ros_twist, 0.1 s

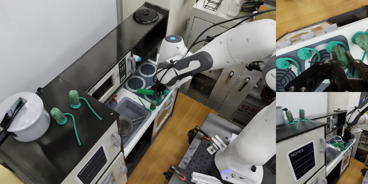R 454 -100 72, 2 9 -100, 36 93 10, 20. Camera 215 506 964, 31 -50 -81, -85 -53 0

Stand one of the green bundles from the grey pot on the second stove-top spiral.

twist: {linear: {x: -0.003, y: 0.002, z: -0.025}, angular: {x: 0.00, y: 0.00, z: 0.00}}
gripper: {position: 0.000}
